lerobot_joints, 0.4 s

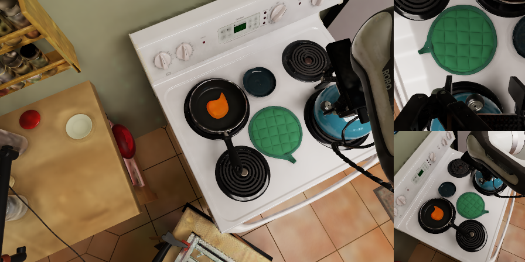R joints 1 13 11 -87 6 96 58, 594 152 233, -13 13 -98, 75 66 -1, 70. Camera 217 317 791, 22 14 -97, 52 -85 0
{"j1.pos": 1.2, "j2.pos": 13.2, "j3.pos": 10.9, "j4.pos": -87.3, "j5.pos": 6.2, "j6.pos": 95.9, "j7.pos": 58.2, "grip.pos": 80}

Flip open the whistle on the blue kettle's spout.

{"j1.pos": 1.5, "j2.pos": 13.1, "j3.pos": 11.1, "j4.pos": -85.8, "j5.pos": 7.0, "j6.pos": 94.4, "j7.pos": 58.7, "grip.pos": 80}
